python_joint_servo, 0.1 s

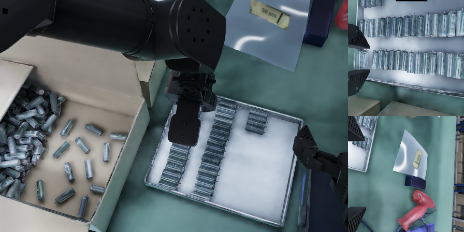R joints 3 -14 -8 -146 -33 83 -10, 480 -221 161, 79 15 -59, 19 -98 0, 108. L joints 68 175 37 -79 -2 -14 -38, 521 43 60, 29 -2 -96, -2 100 -3, 39. Camera 131 -21 783, 43 12 -89, 27 -96 0
right.servo_j([0.044, -0.247, -0.144, -2.540, -0.575, 1.441, -0.170])
right.gripper.move(0.108)
left.servo_j([1.195, 3.051, 0.641, -1.373, -0.029, -0.251, -0.670])
left.gripper.move(0.039)

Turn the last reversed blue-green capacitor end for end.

left.servo_j([1.255, 3.070, 0.668, -1.227, -0.072, -0.408, -0.689])
left.gripper.move(0.028)
